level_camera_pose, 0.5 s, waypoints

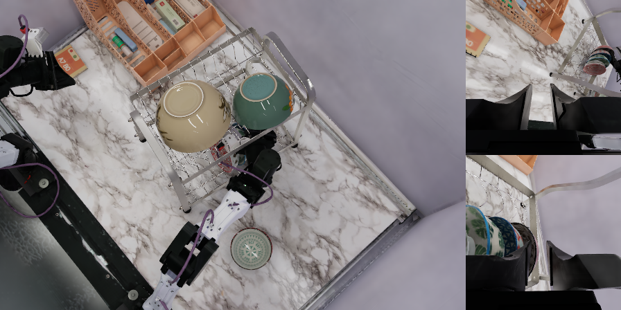R 67 1442 461, -16 22 96, 55 -79 28, 26. L -457 1351 563, 60 65 46, 80 -54 -28, 35. Camera 1592, 0 97 25, 100 0 0
R517860365484522596555421528026 L386838391560565546580446472035

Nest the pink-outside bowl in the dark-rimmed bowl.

R516862365483523596555422529000
